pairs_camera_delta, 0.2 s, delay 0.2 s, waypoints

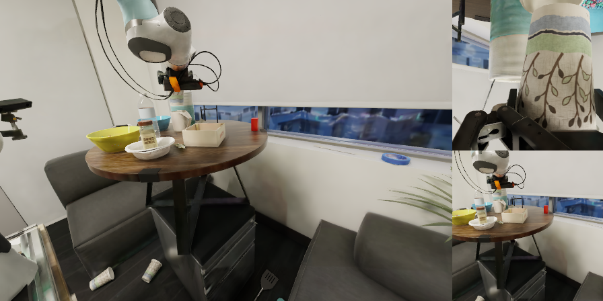R -239 -304 725, -32 12 94, -92 19 -34, 80. Camera 190, -5 -93 -36

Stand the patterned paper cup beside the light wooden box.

position x=+29 y=+25 z=-63 rotation rx=+0.1 ry=+4.0 rz=+1.9 grip=+1
